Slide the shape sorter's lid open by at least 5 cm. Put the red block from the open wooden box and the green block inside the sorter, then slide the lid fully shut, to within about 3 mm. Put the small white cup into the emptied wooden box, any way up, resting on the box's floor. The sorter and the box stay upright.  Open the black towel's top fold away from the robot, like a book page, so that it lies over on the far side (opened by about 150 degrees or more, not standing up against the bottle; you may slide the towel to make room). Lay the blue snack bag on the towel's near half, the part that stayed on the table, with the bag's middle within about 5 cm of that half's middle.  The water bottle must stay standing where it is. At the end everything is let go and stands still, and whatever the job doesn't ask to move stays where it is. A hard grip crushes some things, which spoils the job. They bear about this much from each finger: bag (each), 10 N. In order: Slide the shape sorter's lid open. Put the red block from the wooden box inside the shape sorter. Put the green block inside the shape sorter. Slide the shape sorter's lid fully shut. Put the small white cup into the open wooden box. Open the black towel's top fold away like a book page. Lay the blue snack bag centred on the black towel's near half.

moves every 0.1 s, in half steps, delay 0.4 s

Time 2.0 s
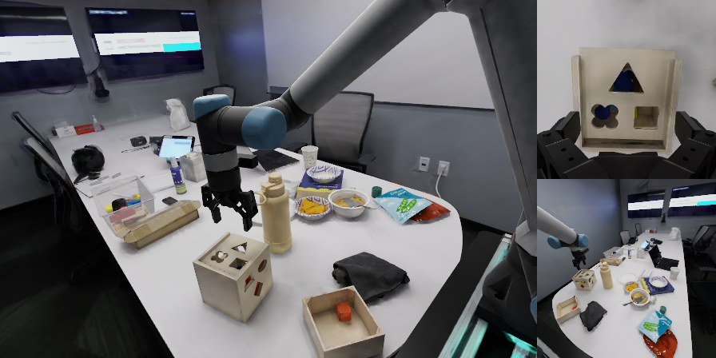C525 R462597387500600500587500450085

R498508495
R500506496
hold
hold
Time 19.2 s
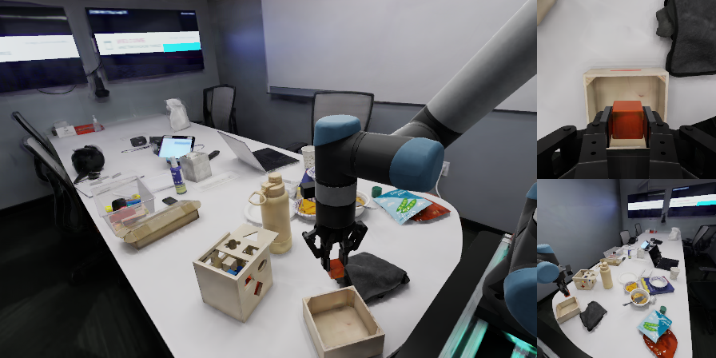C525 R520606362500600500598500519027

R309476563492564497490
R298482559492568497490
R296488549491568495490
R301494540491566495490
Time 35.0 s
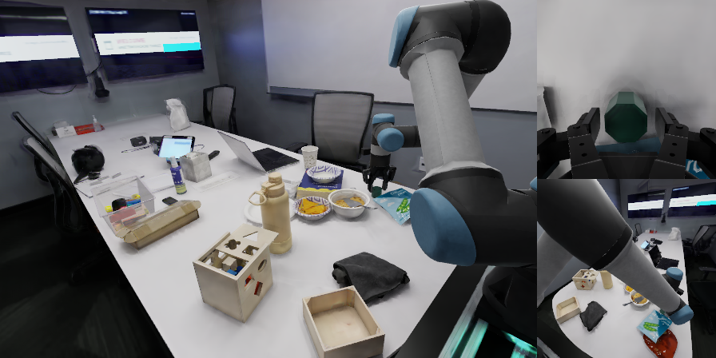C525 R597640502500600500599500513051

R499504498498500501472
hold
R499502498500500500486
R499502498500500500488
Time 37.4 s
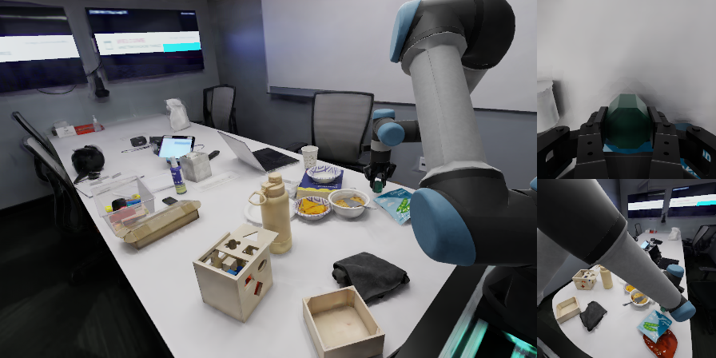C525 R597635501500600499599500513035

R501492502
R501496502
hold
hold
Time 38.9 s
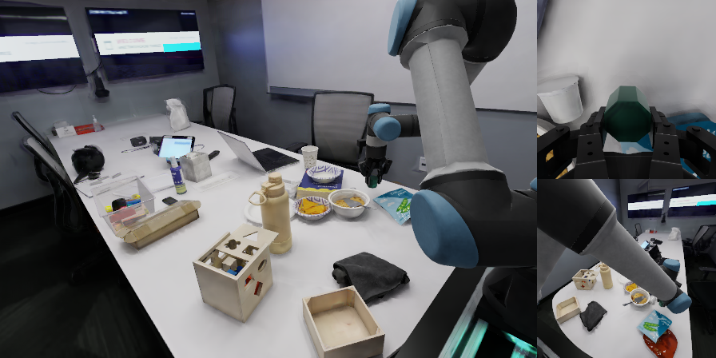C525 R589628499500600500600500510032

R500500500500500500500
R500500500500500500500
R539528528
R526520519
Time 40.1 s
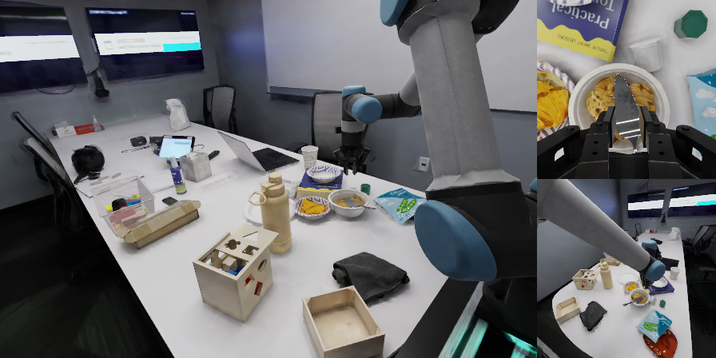C525 R563609486500600500600500500023

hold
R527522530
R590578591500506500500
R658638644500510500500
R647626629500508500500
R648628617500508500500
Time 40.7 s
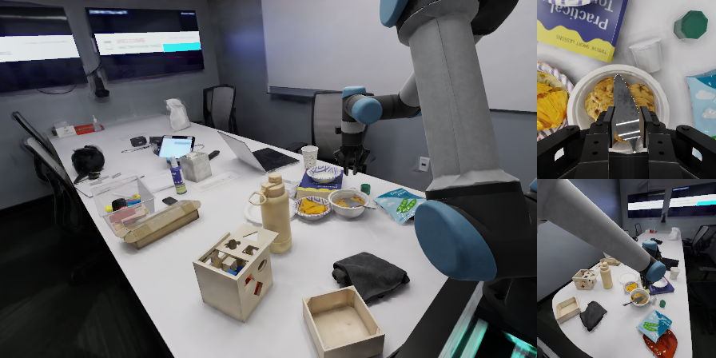C525 R564610486500600500600500500023

R603590576
R567558546
R538532525
R518516511
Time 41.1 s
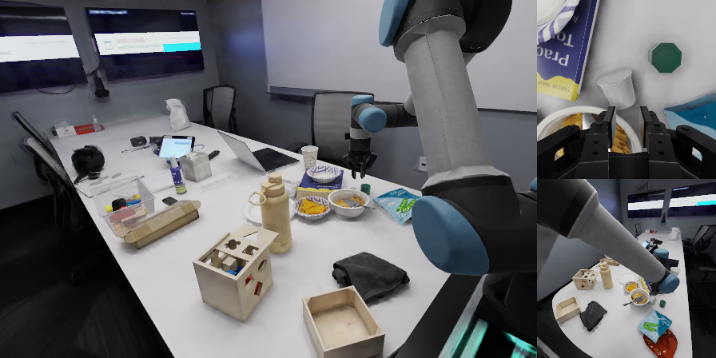C525 R577622499500600500600500497023

R509508505
R503504501
hold
hold
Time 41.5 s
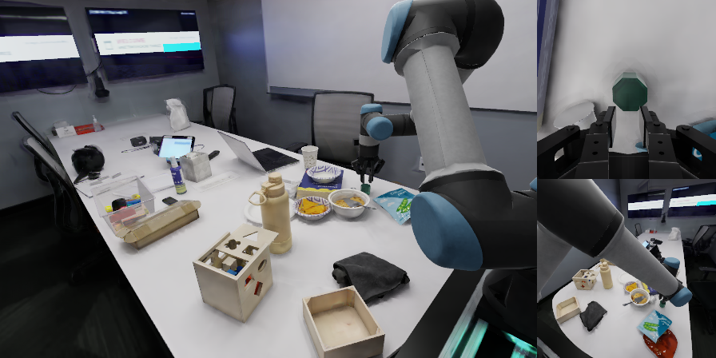C525 R587630506500600500600500496023

R497496497
R497496497
R497496497
R497496499
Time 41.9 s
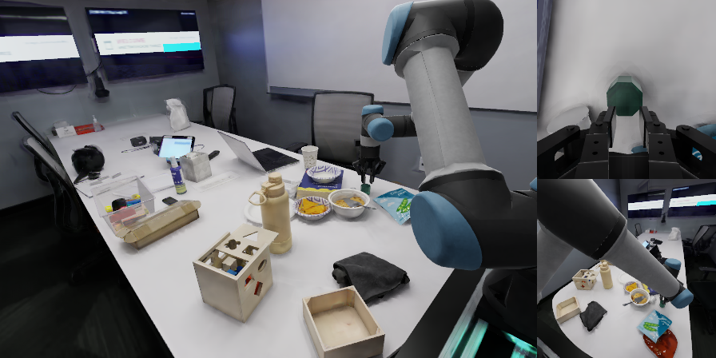C525 R588631507500600500600500496023

R497496499
R498496501
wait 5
R500508509500500500528
R499518516500500500528
R498526525500502500528
R498538521500502500528
R498546514500502500515
R499552507
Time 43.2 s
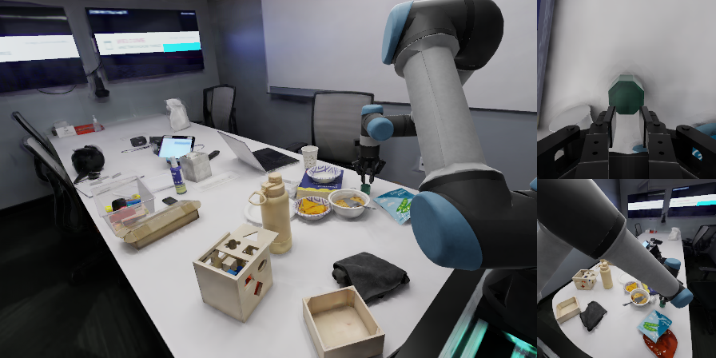C525 R588631507500600500600500496023

R499546503
R501542502
R500538500
R500536500
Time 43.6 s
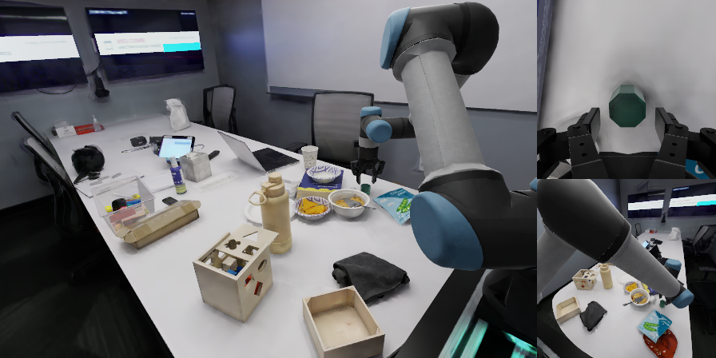C525 R587634509500600501600500495051

R500536500
R500528500
R500522500
R500516500498500501472
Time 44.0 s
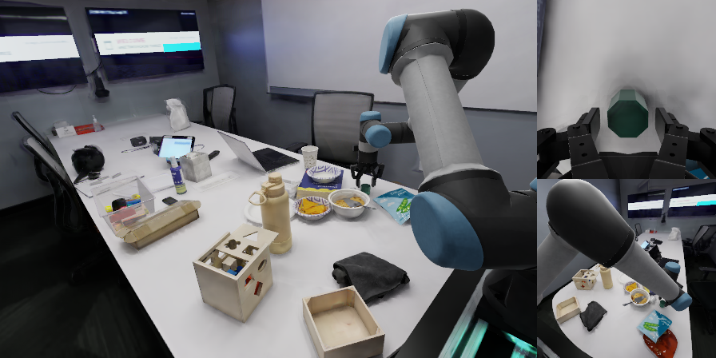C525 R587638510500600501600500495051

R500512500498500501472
R500510500498500501472
R500510500
R502508499500500500486
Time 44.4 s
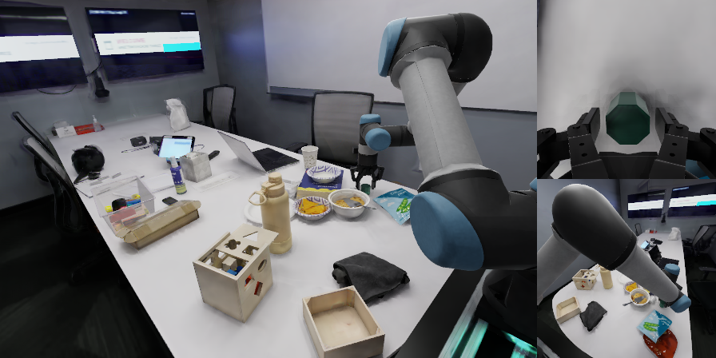C525 R587640510500600501600500495051

R501506497500500500488
R500506496500500500488
R499506494497500499488
R501506493
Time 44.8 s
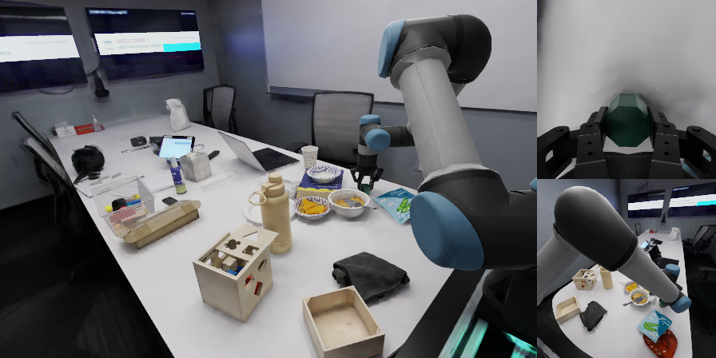C525 R587641510500600501600500495035

R501506493
R501506493
R501506493
R501494493
R501482493
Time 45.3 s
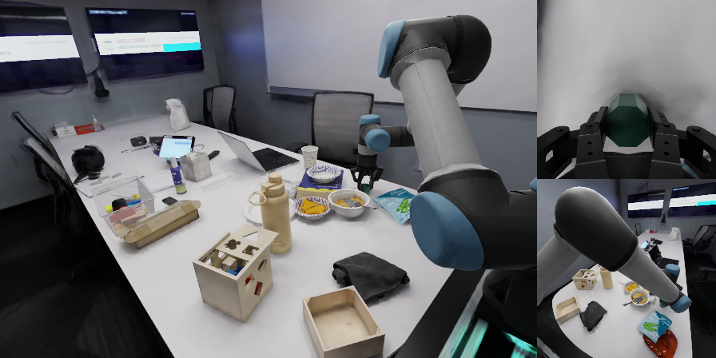C525 R587641511500600501600500495035

R501470493
R500460496
R501450497
R501444497
R502442499
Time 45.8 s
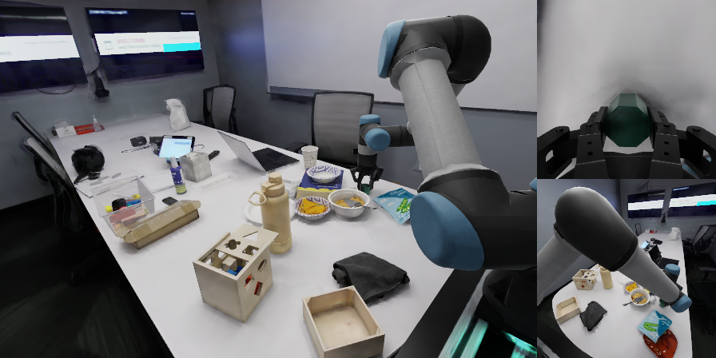C525 R587641510500600500600500495035

R502440499
R500440500
R500448500
R500460500
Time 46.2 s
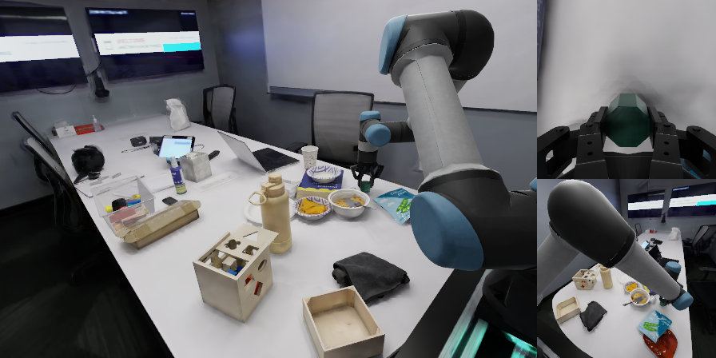C525 R587637510500600499600500495035

R500472500
R501478502
R501484502
R503486501
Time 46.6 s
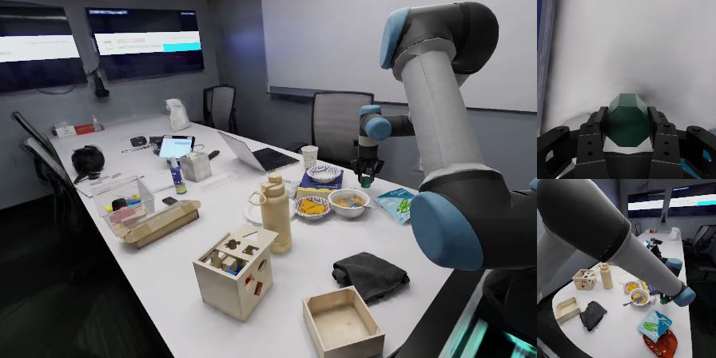C525 R587631510500600499600500495035

R500492500
R500496500
hold
hold
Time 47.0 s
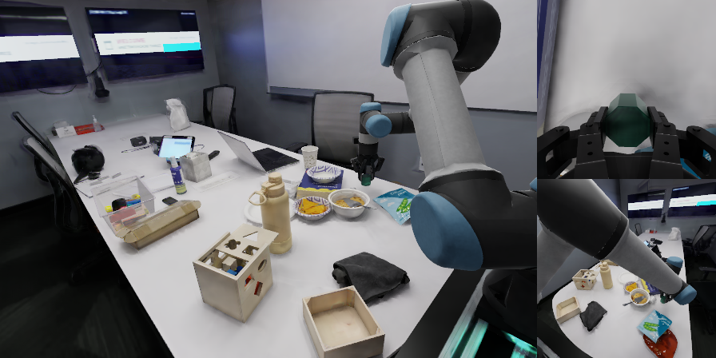C525 R587629510500600499600500495035

hold
hold
hold
hold
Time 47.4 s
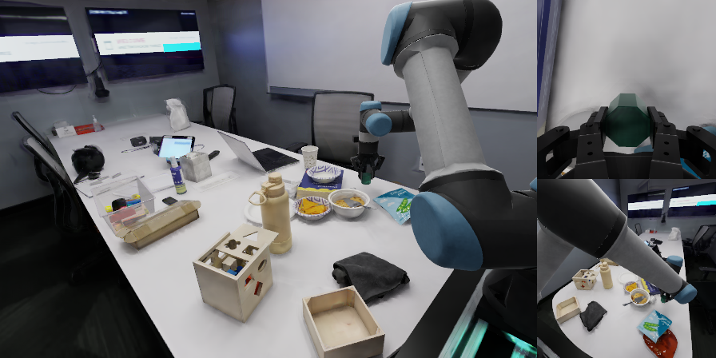C525 R587628510500600500600500495035

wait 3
R491494495
R466470483500502500490
R425432461500506500490
R377384433500510500490
R332340396501514502490
R359362408501512502490
R335338373501516502490
R316320331500518500490
R350352355502516499490
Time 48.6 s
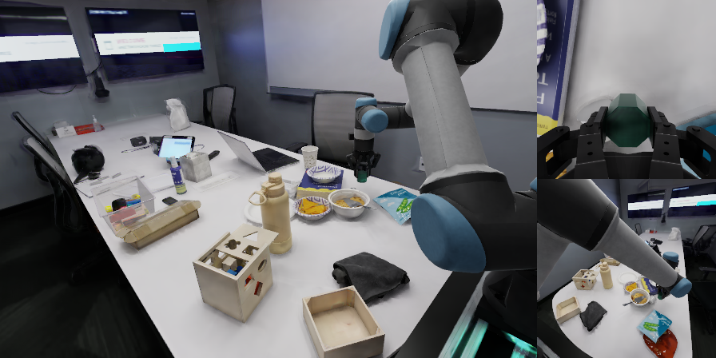C525 R579622506500600499600500493035

R334332310502518499490
R380376352502514499490
R367358304500516500490
R402394347500512500490
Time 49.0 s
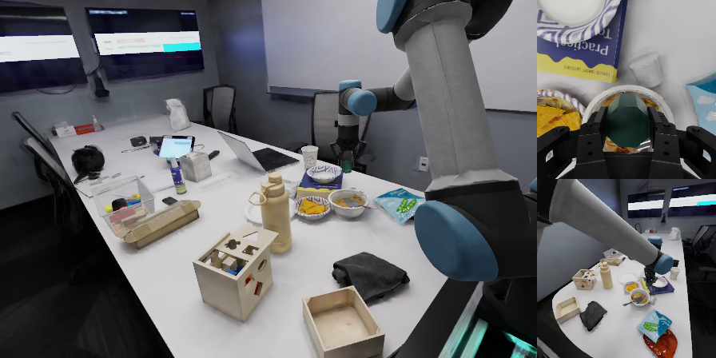C525 R559603491500600500599500486035

R390376293500516500490
R419406337500512500490
R413392285500516500490
R418388243500520500490
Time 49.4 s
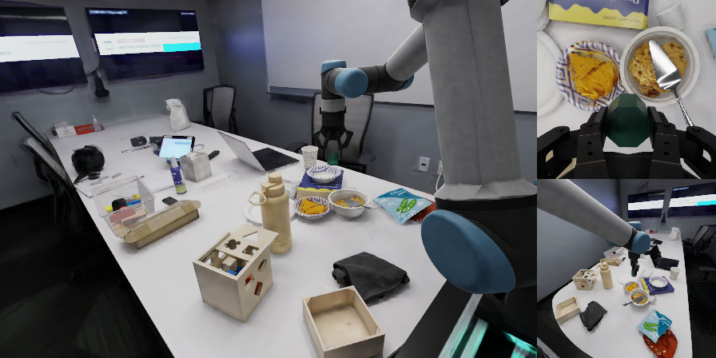C525 R542586471500600500598500480035

R437412285500516500490
R446414256500518500490
R463424249500518500490
R477442300500514500490
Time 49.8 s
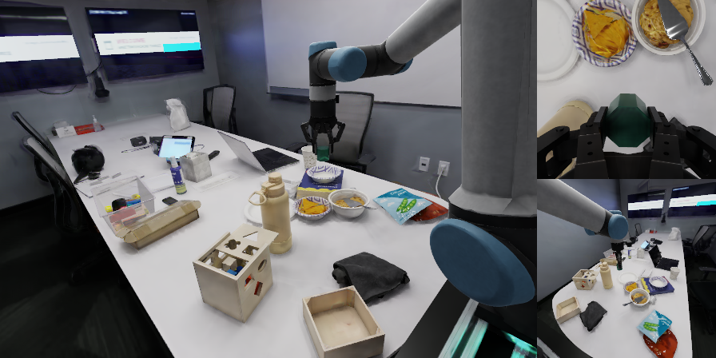C525 R530573449500600500596500474035

R489450296500516500490
R500460311500514500490
R505468328500514500490
R510478362500510500490
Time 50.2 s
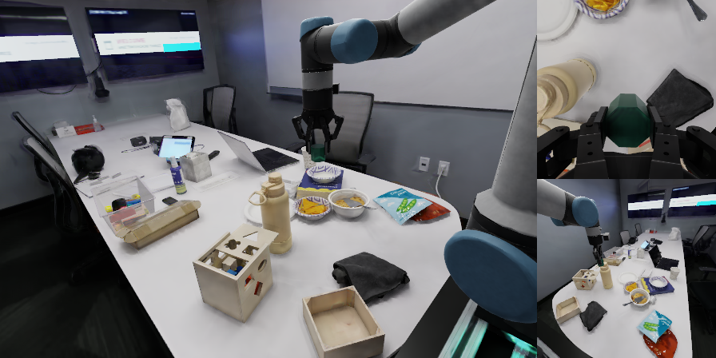C525 R522562420500600500594500467035

R508486406500506500490
R507492444
R504496470
R503498483
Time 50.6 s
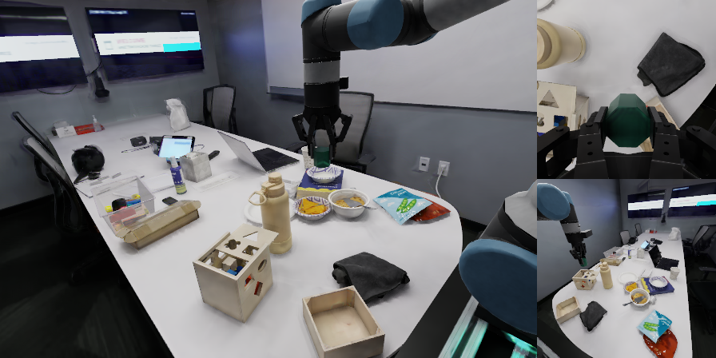C525 R521557397500600500592500461035

R502498490
R502498495
hold
hold
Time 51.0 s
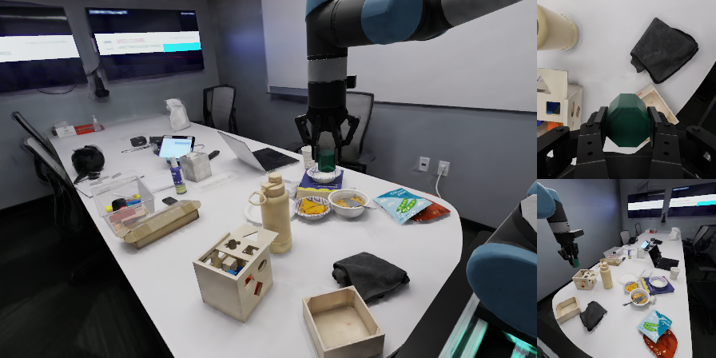C525 R522556389500600500591500459035

hold
R491504504
R464514512500504500490
R422530522
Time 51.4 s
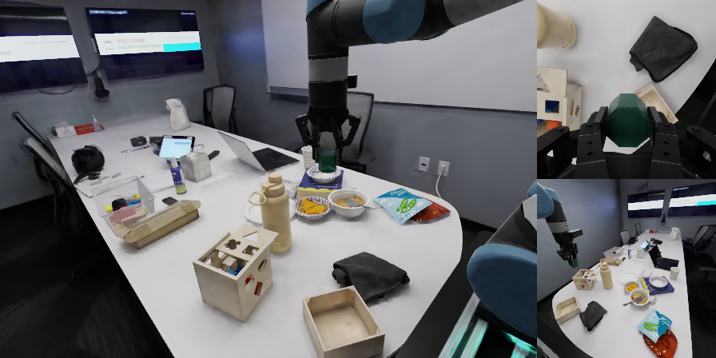C525 R522556388500600500591500459035

R374552531500508500490
R323580532500510500490
R282610522500512500490
R320596514501510502490
R301620496501510502490
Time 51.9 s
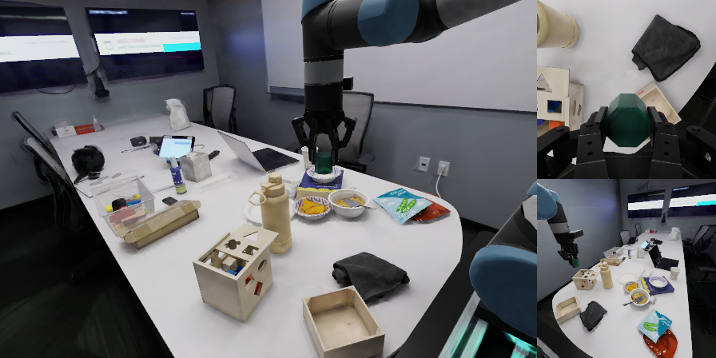C525 R519557389500600500591500458035

R291642476501510502490
R333618475500508500490
R327636458500510500490
R335642446500510500490
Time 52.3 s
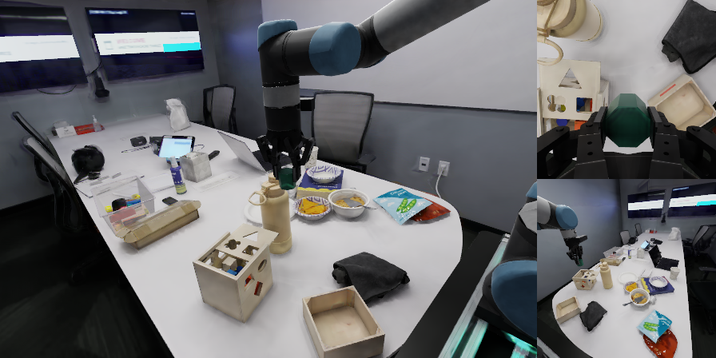C525 R497567392500600499589499454035

R347642440500508500490
R376622444503508501490
R414586460
R447554476
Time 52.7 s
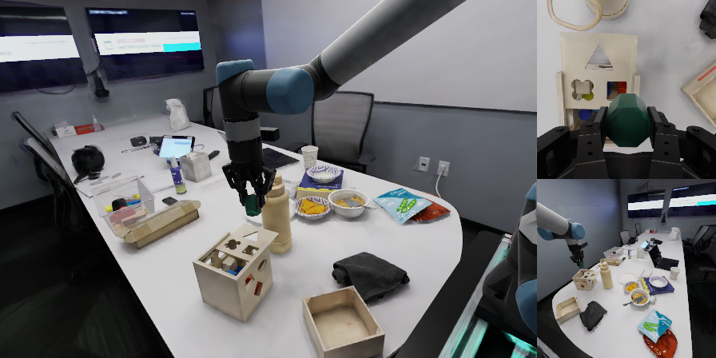C525 R475582389500600499587499451035

R471530489
R486516498
R492508501
R495504502
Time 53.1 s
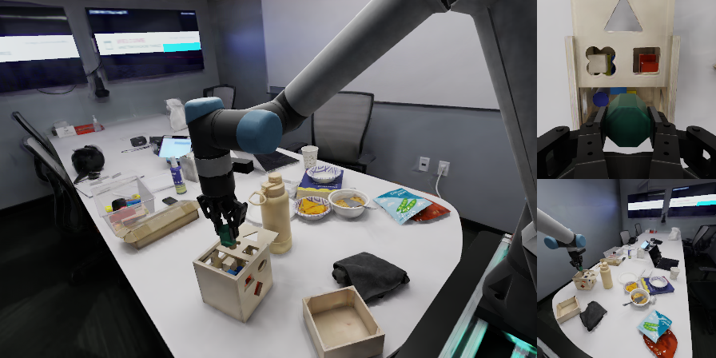C525 R460597382500600500585500448035

R497502503
hold
hold
hold
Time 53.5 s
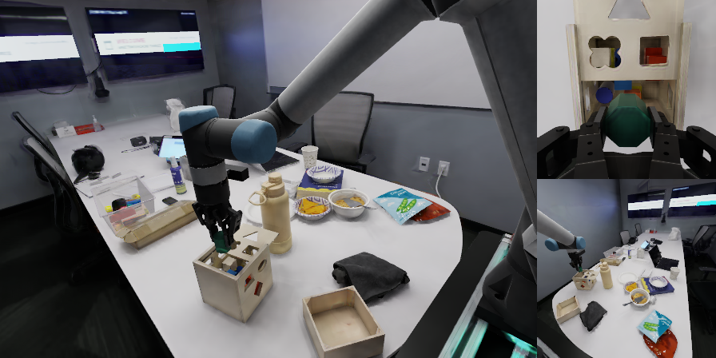C525 R458600381500600500585500447035

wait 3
R502510499
R502522499
R502526499
R502536499
R502542499
R501548497
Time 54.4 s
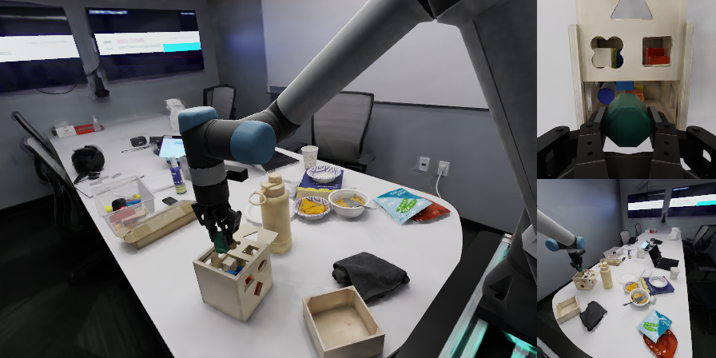C525 R457600381500600501585500447035

R501544497
R501546497
R501548497
R503550497
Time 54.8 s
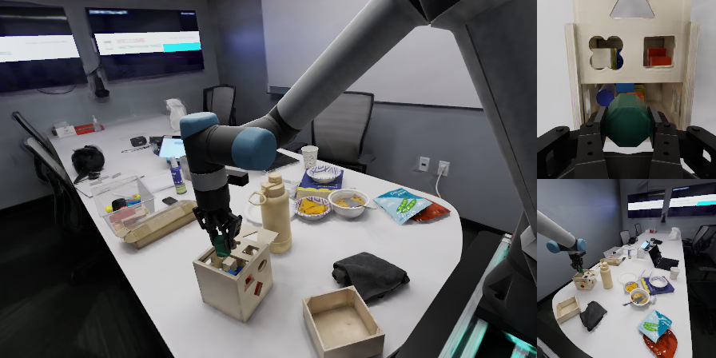C525 R457603381500600501585501447035

R503546497
R503546497
R501548497
R501550497
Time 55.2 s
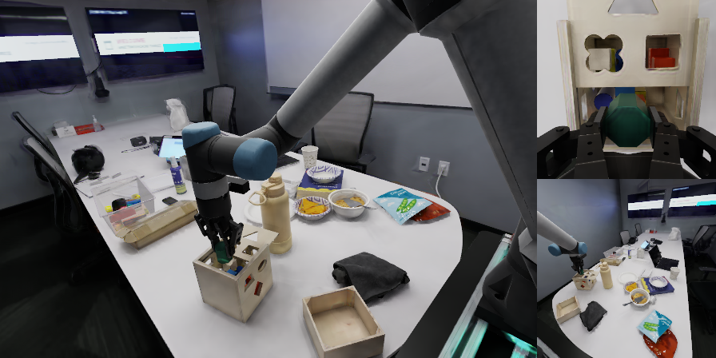C525 R457608381500600501585501447035

R501546497
R501542497
R501540497
R503538497
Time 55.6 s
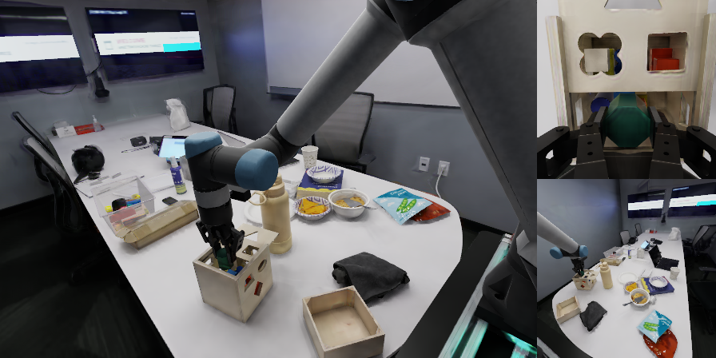C525 R457614381500600501585501447035

R503538497
R503530497
R503522497
R501516497497498499514
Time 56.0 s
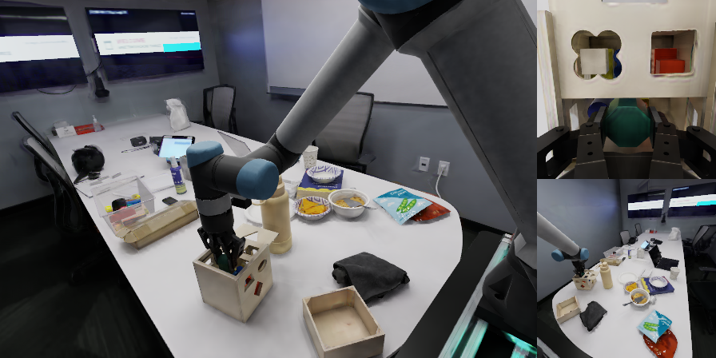C525 R457618381500600501585501447035

R501510497497498499507
R501506497497500499507
R502502499500500500507
R500500500
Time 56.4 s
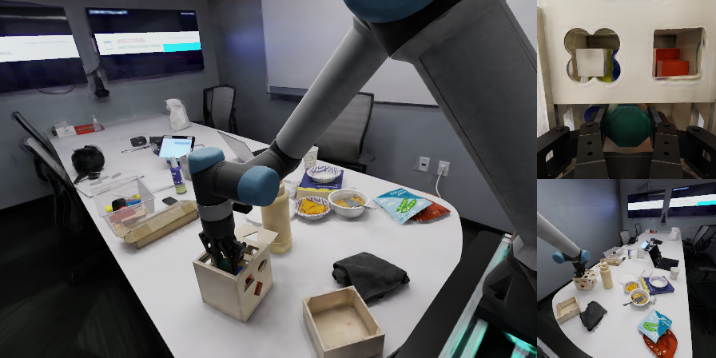C525 R457621381500600501585501447035

hold
hold
hold
hold
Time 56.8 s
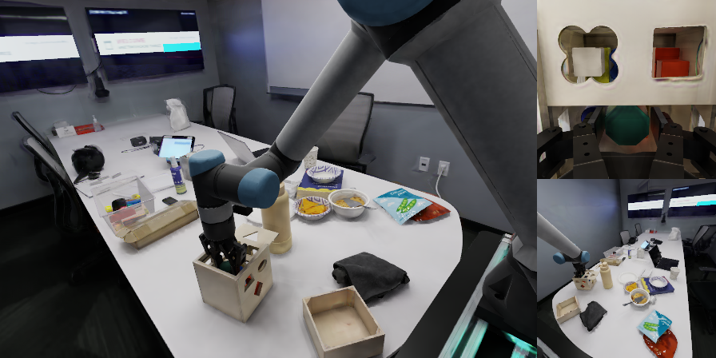C525 R458623381500600500585500448042

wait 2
R500486500
R500474500
R500462500
R499454498
R498456501
R498452501
R496450502
R496448502
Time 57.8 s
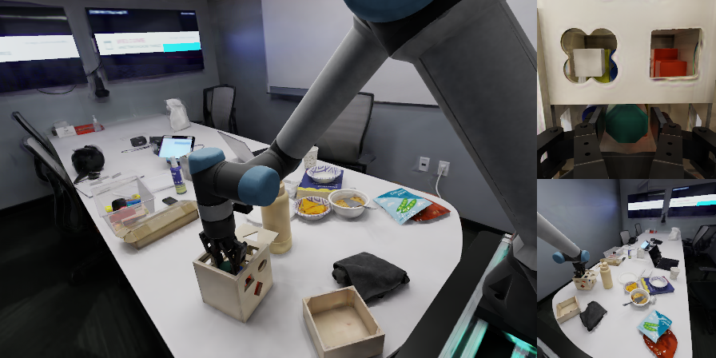C525 R458621381500600500585500448042

R496446502
R496450502
R496450502
R496448502
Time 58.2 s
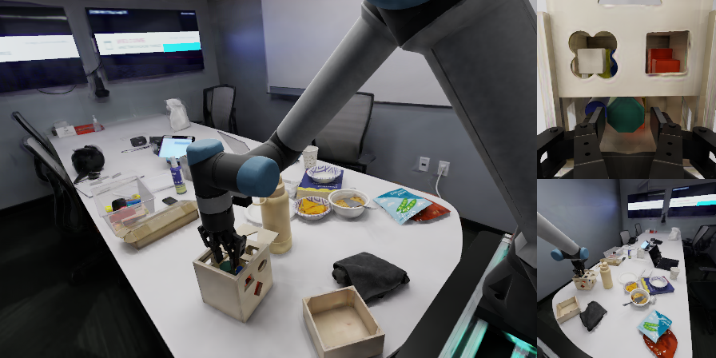C525 R458616381500600500585500448042

R496446502
R496452502
R496464502
R498476501
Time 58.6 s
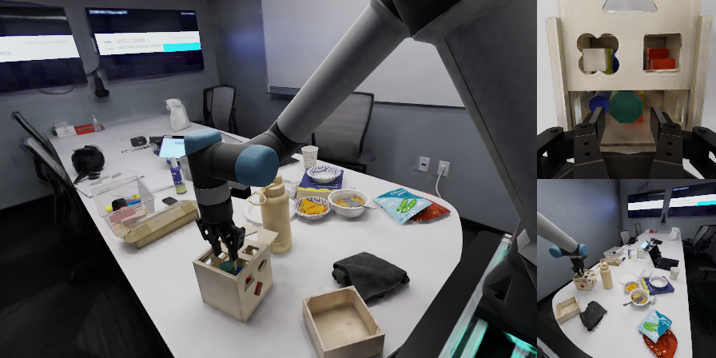C525 R458611381500600500585500448042

R498484501
R498488501
R496492502
R498494501
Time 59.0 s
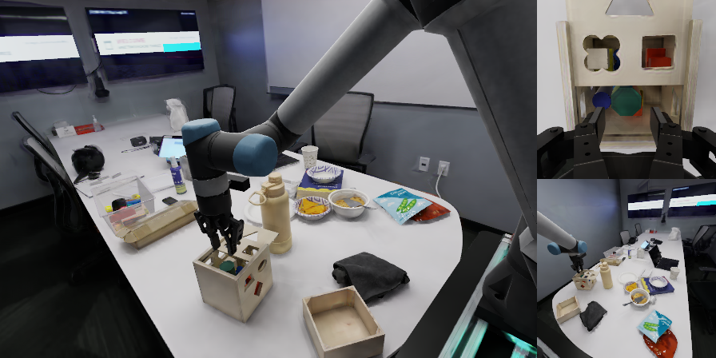C525 R458606381500600500585500448042

hold
hold
hold
hold
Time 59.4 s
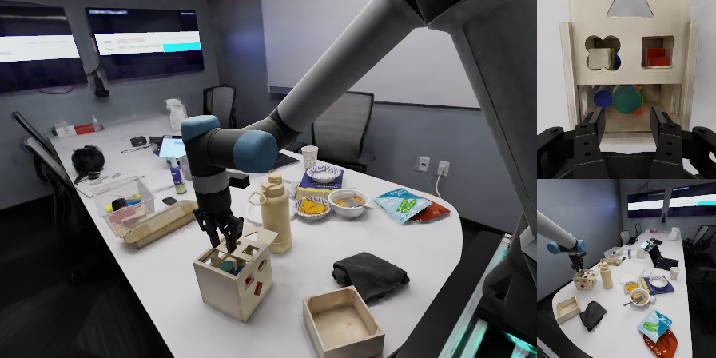C525 R458604381500600500585500448042

hold
R506506508
R513508518
R520510528
R521510528
R524510533
R527510534
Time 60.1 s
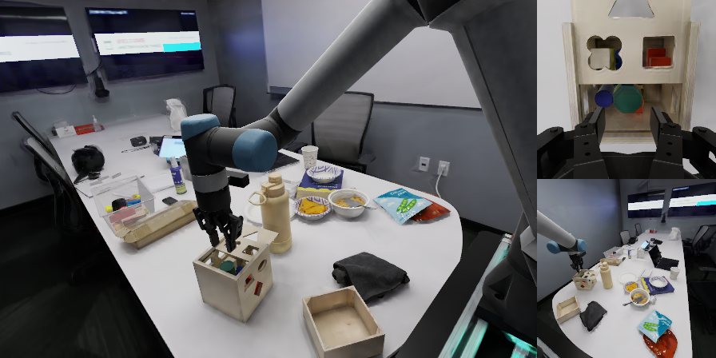C525 R458604381500600500585500448042

R527510536
R526510532
R527510534
R527510534
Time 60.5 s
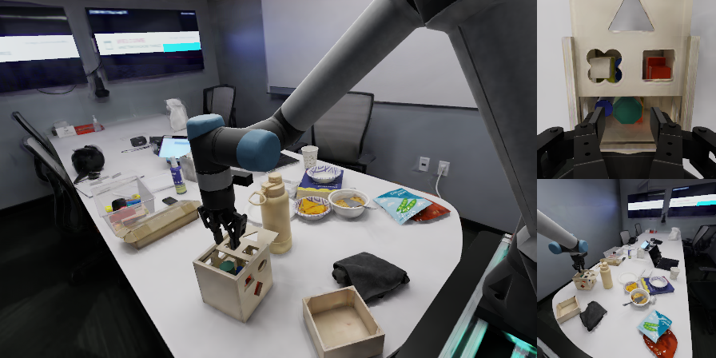C525 R460605385500600500585500448042

R528510538
R526510532
R520520524
R514528516
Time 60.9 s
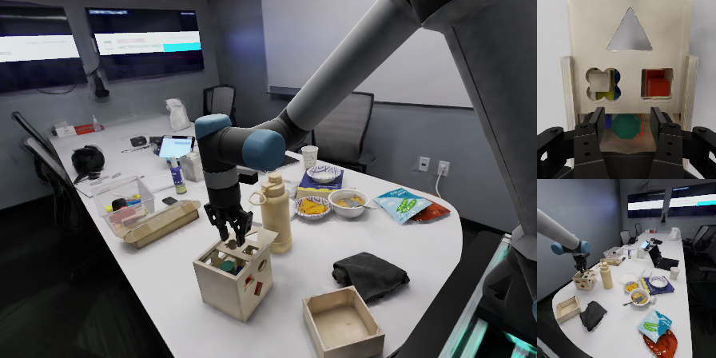C525 R463606389500600500585500448042

R509538509
R504544505
R503544503
R504544500
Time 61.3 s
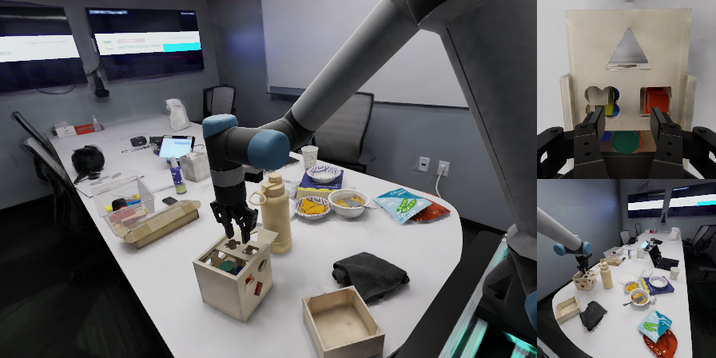C525 R465607392500600501585500448042

R504542500
R504534498
R504526498
R497518488
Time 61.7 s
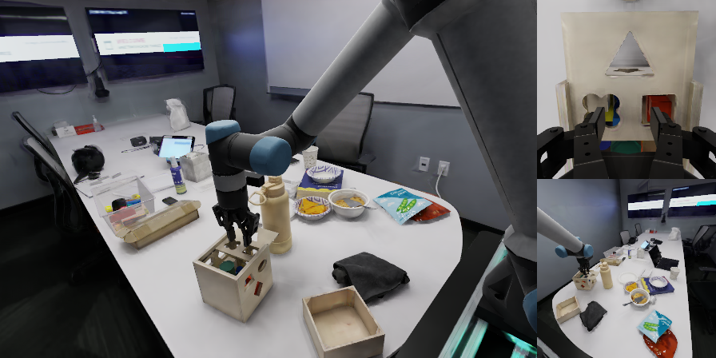C525 R466611393499600501585501448042

R492514477
R486510469
R483508464
R480508461
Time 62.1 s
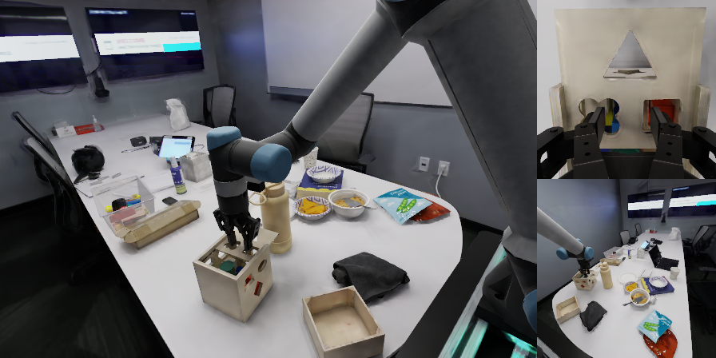C525 R466614393499600501585501448042

R477508460
R476508458
R476508458
R476506458
